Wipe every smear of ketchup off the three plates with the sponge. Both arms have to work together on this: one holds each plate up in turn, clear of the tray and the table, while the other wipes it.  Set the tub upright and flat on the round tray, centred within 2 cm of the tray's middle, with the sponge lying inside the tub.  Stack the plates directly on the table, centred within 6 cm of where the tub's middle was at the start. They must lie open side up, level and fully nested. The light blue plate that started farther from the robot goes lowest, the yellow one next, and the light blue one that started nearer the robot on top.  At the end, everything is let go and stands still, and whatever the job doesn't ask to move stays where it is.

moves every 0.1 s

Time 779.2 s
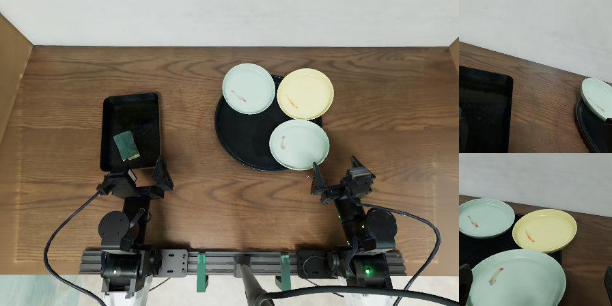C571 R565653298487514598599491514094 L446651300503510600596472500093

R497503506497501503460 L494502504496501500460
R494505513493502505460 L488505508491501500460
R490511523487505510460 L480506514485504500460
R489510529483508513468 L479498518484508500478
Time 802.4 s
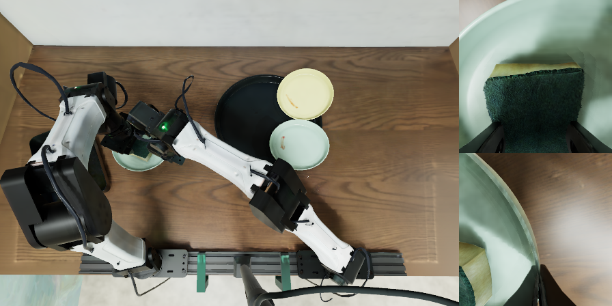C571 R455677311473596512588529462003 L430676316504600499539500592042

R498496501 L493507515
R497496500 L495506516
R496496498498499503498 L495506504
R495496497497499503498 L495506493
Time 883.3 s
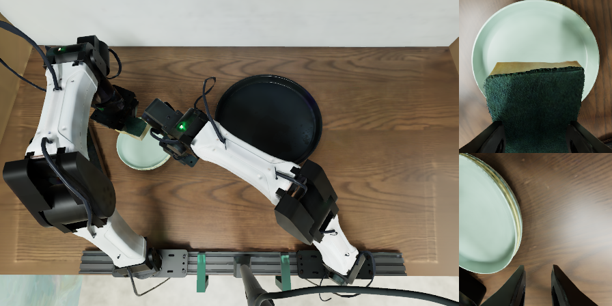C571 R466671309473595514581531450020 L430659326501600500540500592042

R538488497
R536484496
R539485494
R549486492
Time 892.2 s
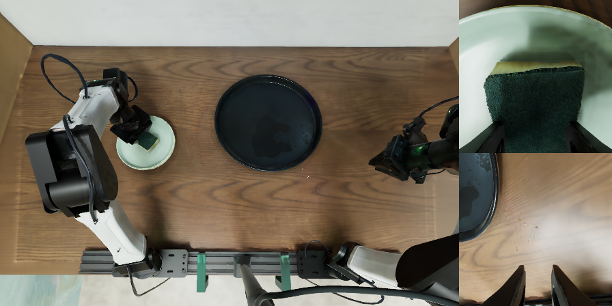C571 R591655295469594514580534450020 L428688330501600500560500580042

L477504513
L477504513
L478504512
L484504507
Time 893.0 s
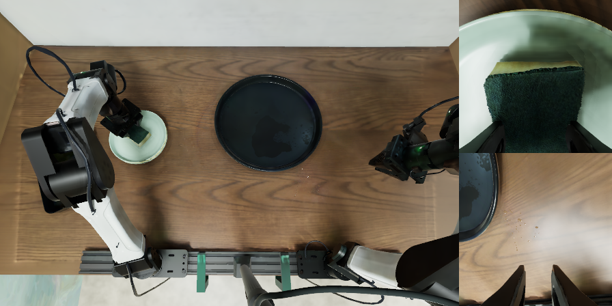C571 R591655295469594514580534450020 L422688334501600499560500580042

L498456500
L497441506504496501490
L496433508506492502490
L496437509507491502490
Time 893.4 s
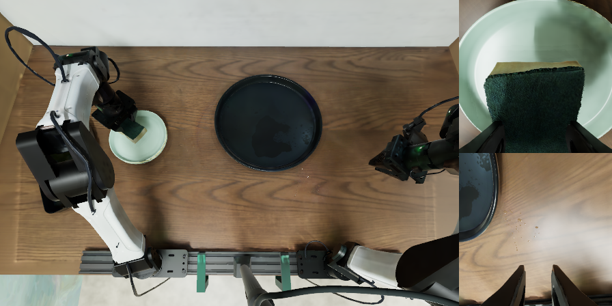C571 R591655295469594514580534450020 L422676332503600493559504581042

L496445508508490503490
L496462505507492502490
L497475502506494502490
L497482500505496501490
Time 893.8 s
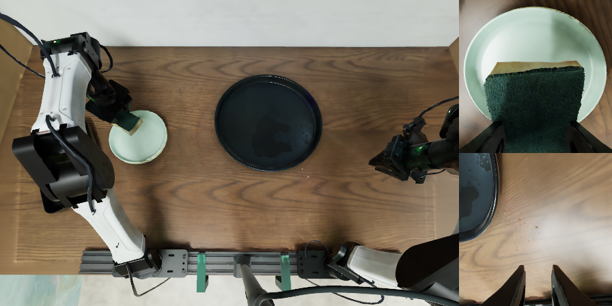C571 R591655295469594514580534450020 L422666334502600496554503584042

L497483500505497501490
L498483500504497501490
L498483500505497501490
L497483500505498501490
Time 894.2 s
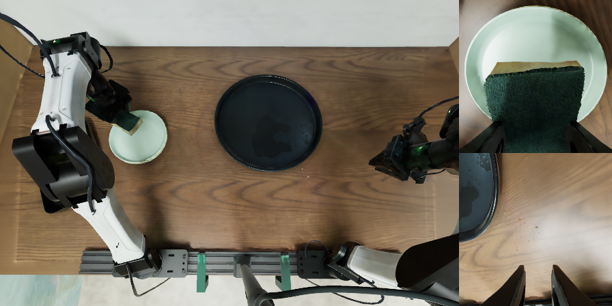C571 R591655295469594514580534450020 L422666334502600495553503585042

L497484500505498501490
L497484501505498501490
L497484501505498501490
L497484501505498501490
L497484501505498501490
L497484501505498501490
L498485501505498501490
L499488501504498501490
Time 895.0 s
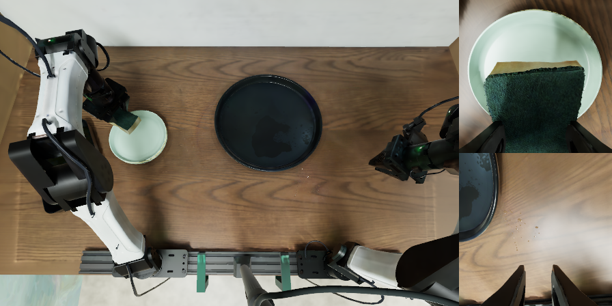C571 R591655295469594514580534450020 L421663334501600499552501585042

L500494500
hold
hold
hold
L489502493499503500490
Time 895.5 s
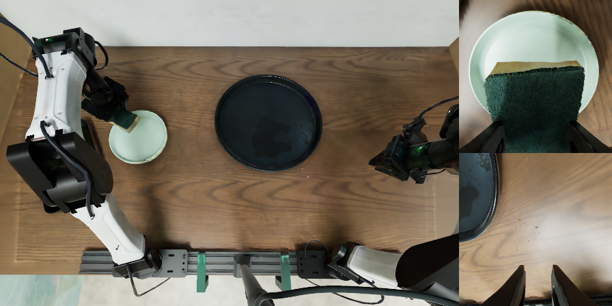C571 R591655295469594514580534450020 L421662334501600500551500586042

L479505486499506500490
L469507479499509500490
L465511474499512500490
L466514473498514500490
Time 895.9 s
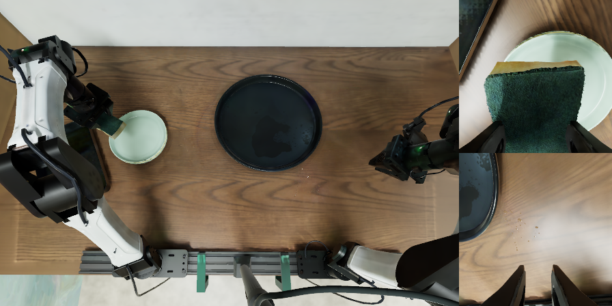C571 R591655295469594514580534450020 L410662329500600501554499584042

L477513479497513499490
L477513479497514499490
L475513478498515499490
L469515474498516499490
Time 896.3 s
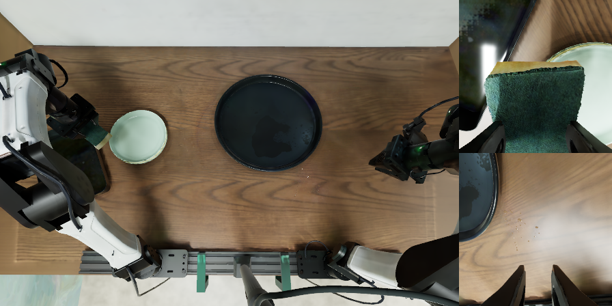C571 R591655295469594514580534450020 L400664323501600501561499579042

L476512479498514499490
L477513479498514499490
L475513479498515499490
L470515475498516499490
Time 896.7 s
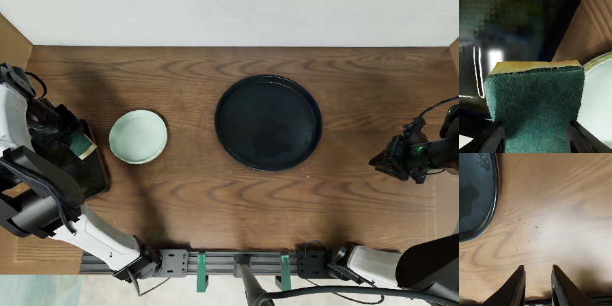C571 R591655295469594514580534450020 L390665317501600501568499573042

L477514479498513499490
L480521480497514498490
L480528481497515498490
L476534478497516498490
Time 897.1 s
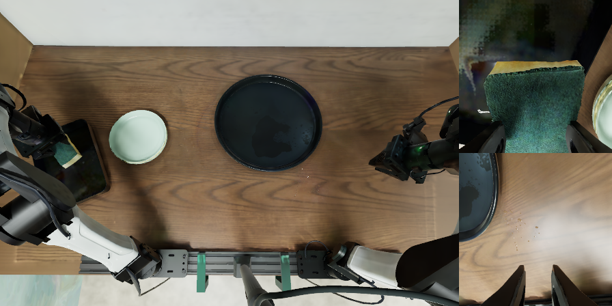C571 R591655295469594514580534450020 L380667311499600504575499566042

L484532480496513497490
L494543486495510496490
L501554493495507495490
L505564492494506494490
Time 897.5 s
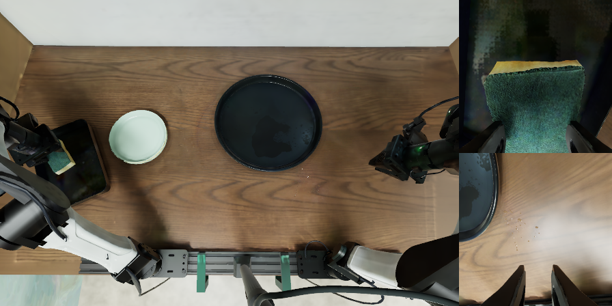C571 R591655295469594514580534450020 L374674309496600506579500561042

L508564490493504493490
L509559489493503493490
L509549490494503494490
L509544491494502494490
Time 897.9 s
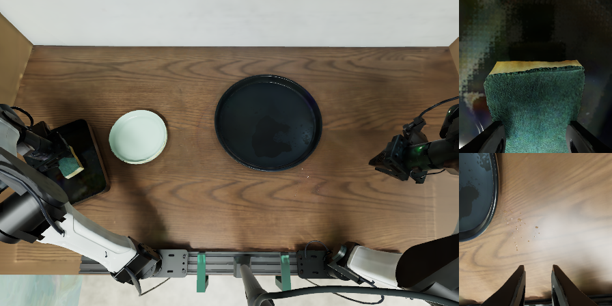C571 R591655295469594514580534450020 L374685309497600505580499560042

L510536490494502494490
L510531490494502494490
L510526490495502495529
L509525491495502495529
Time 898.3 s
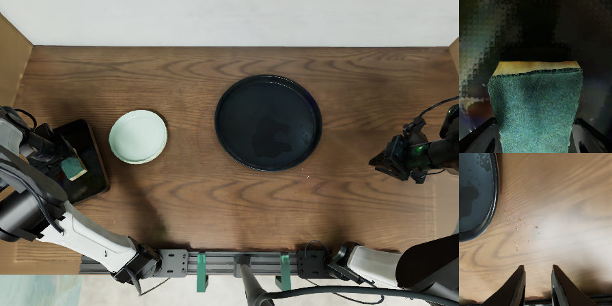C571 R591655295469594514580534450020 L375688309498600504580499560060

L509525491495502495518
L509524491495502495500
L509524491495502495500
L509524491495502495500
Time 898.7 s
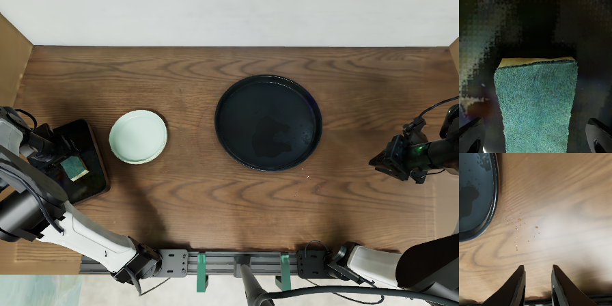C571 R591655295469594514580534450020 L375688309498600504580499560070

L509524491495502495500
L508521492495502495500
L505514495497502497500
L502495498
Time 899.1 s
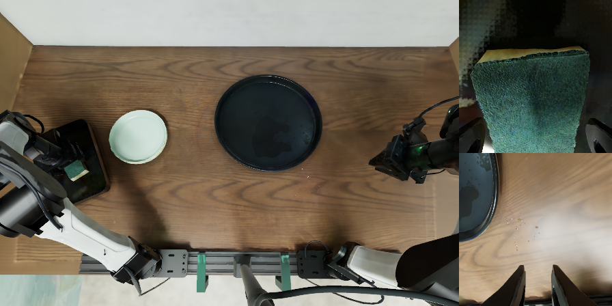C571 R591655295469594514580534450020 L377693307502600500581499559070

L501480500
L499462501
L495445506502500502500
L480437507508503503462
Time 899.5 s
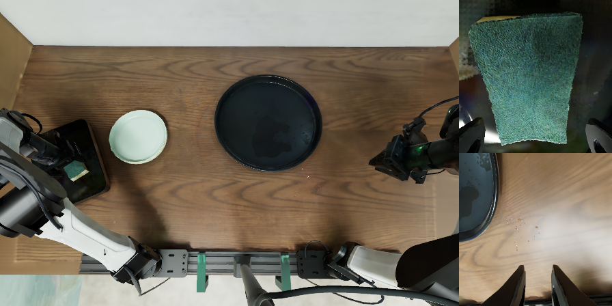C571 R591655295469594514580534450020 L379687304508600494581497558060

L470437503512506503462
L461453495514508502482
L460469491514509501500
L468481493512510500500
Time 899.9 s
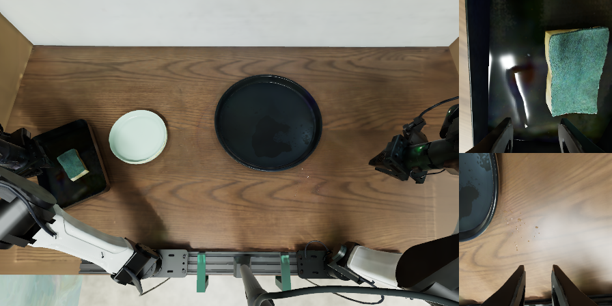C571 R591655295469594514580534450020 L366677299506600502583494555033

L473489496510510498500
L478496499508510497500
L481500499507508496500
L484498500506507497500
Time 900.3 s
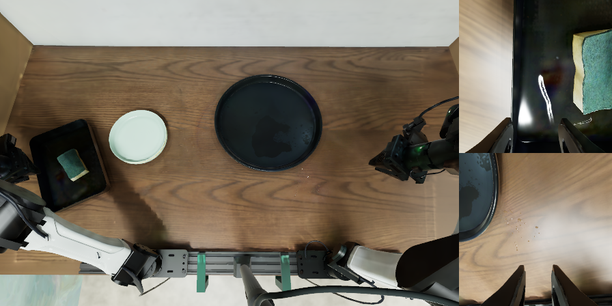C571 R591655295469594514580534450020 L359677295509599506586489549033

L486496502506506498500
L490494505506505499500
L494497507506504499500
L497500508505503499500
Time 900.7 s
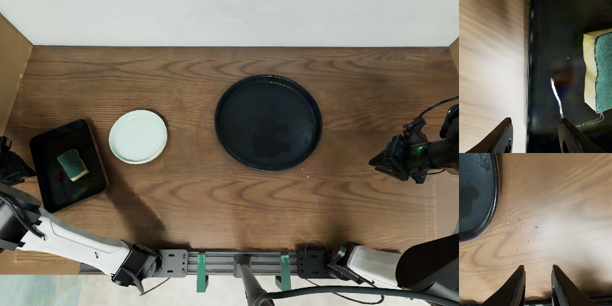C571 R591655295469594514580534450020 L356677294511599508588487546033

L498502508505503499500
L498504507505502498500
L498506507505502498500
L498507506505502498500
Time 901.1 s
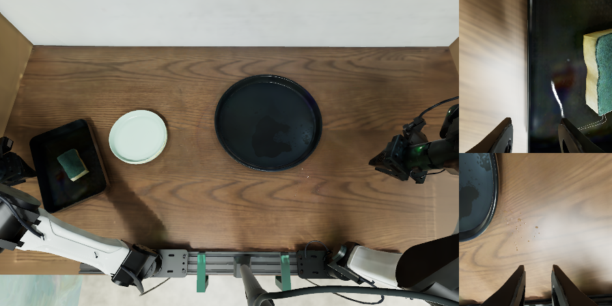C571 R591655295469594514580534450020 L355679295512599509589485544033

L500504506504501498500
L501502506504501498500
L502502506503501498500
L502502505503501498500
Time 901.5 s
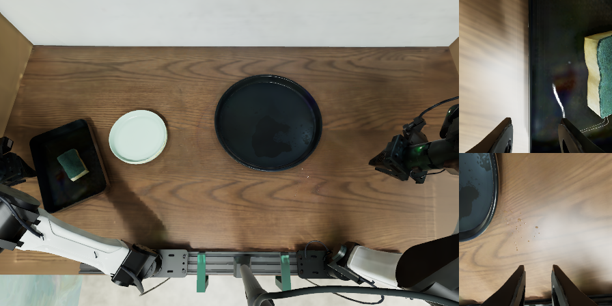C571 R591655295469594514580534450020 L355679295512599510589485543033

L502502505503500498500
L502502505503500498500
L502502505503500498500
L502502505503500498500
L502502505503500498500
L502502505503500498500
L502502504
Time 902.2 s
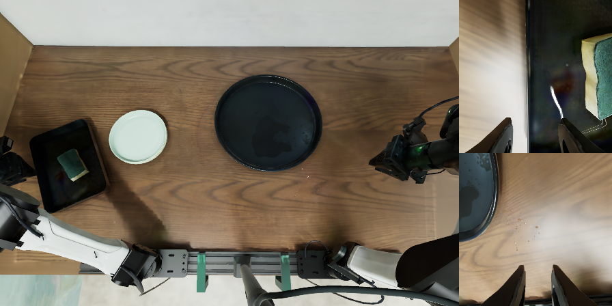C571 R591655295469594514580534450020 L355679296513598512589484542033

L501502502
hold
hold
hold
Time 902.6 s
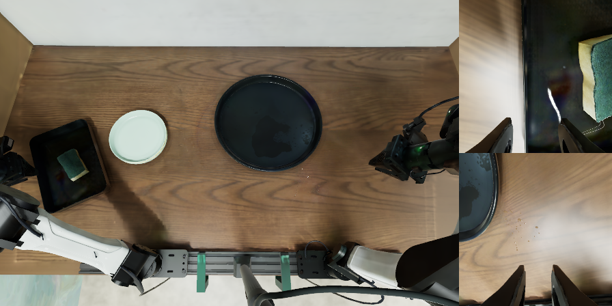C571 R591655295469594514580534450020 L356680296514598513589482542033

hold
L497508498
L494516496
L498525496
L503530497
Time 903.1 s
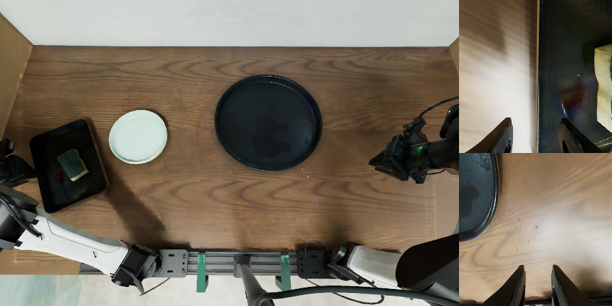C571 R591655295469594514580534450020 L353685296512598514589483542033

L506525500
L506518501
L505513502
L504512503
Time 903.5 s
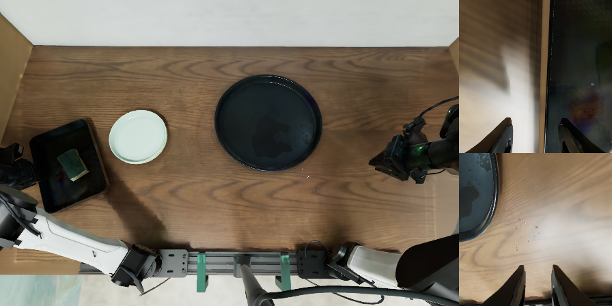C571 R591655295469594514580534450020 L354691295513598514589483542033

L505509502
L505506502
L504502502499500499468
L503501502499500500468
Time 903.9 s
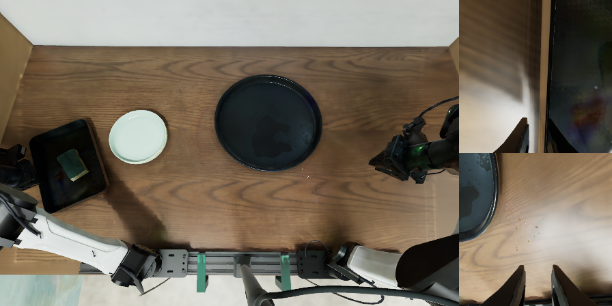C571 R591655295469594514580534450020 L354693295513598514589482542007

L502501502499500500489
L502501501
L502501501
L502501501
L503490501500500498498
L504479502501500495498
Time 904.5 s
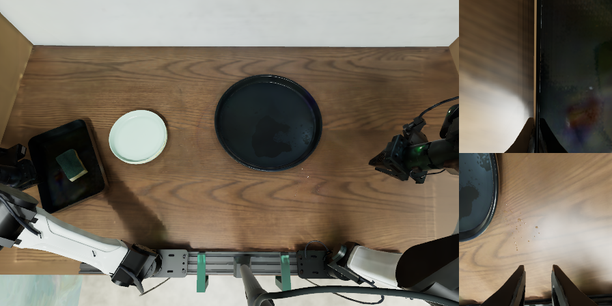C571 R591655295469594514580534450020 L354693295513598514589482542003

L503461504501500496498
L499446506
L502433514505502504498
L509426518507504506498
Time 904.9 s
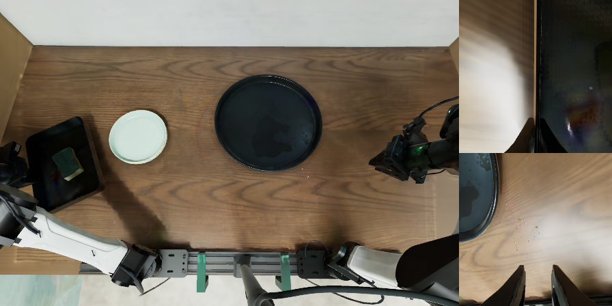C571 R591655295469594514580534450020 L357685294522597509587476543003

L524439521507505506498
L532445526508505508498
L540453528508505508498
L536463521506503505498
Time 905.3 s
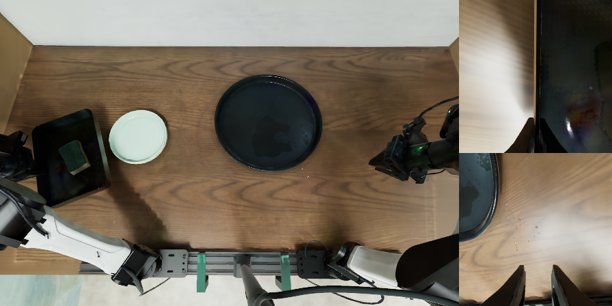C571 R591655295469594514580534450020 L368677298521597508590478536003

L536471518506501504498
L538473518506500503498
L543471519506500503498
L535469519507500504498
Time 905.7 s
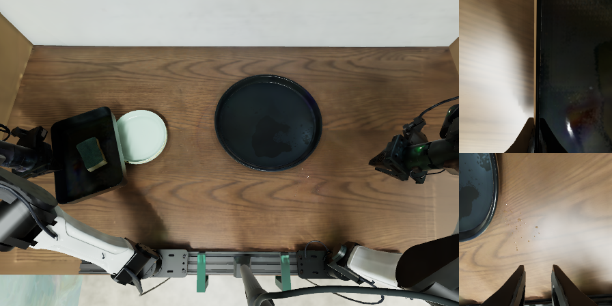C571 R591655295469594514580534450020 L379677301521597506592478534003

L535470520507500504498
L537472520507500503498
L544473519507500502498
L537473518507500502498
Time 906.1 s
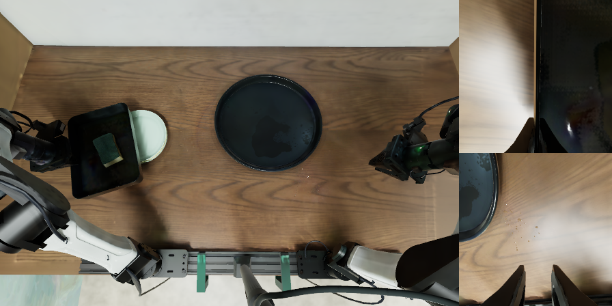C571 R591655295469594514580534450020 L389676305521598505593479531003

L536472518507500502498
L538473519508499502498
L544475520508500502498
L538475518507500502498
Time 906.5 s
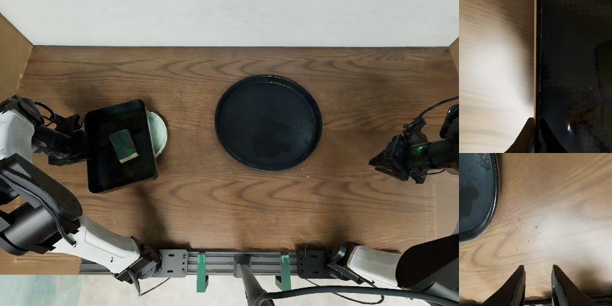C571 R591655295469594514580534450020 L400676308520598505594480528003

L537475518507499501498
L539476518508499501498
L544476519508499501498
L537475516508500500498
